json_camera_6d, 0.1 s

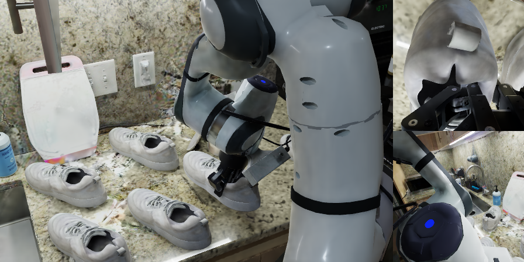R 64 149 1173, -21 73 65, -68 37 -63, 18. Camera 883, 0 -82 -57
{"arm": {"position": [0.064, 0.149, 1.173], "rotation": [0.701, 0.579, -0.415, -0.680, 0.371, -0.632], "gripper": 0.018}}

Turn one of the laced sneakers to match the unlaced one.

{"arm": {"position": [0.062, 0.145, 1.182], "rotation": [0.528, 0.661, -0.533, -0.833, 0.280, -0.478], "gripper": 0.000}}
